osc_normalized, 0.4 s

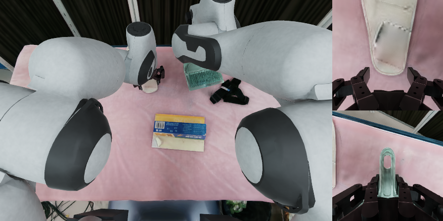R 690 -108 143, 20 6 -98, 30 -95 0, 26. L 589 82 43, 0 0 -100, 39 -92 0, 67. Camera 158 -19 834, 37 3 -93, 5 -100 -1

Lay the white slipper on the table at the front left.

[-0.362, 0.002, -0.017, -0.001, 0.008, -0.385, 0.99, 0.039, 0.013, -0.081, 0.001, -0.013, -0.001, -0.99]
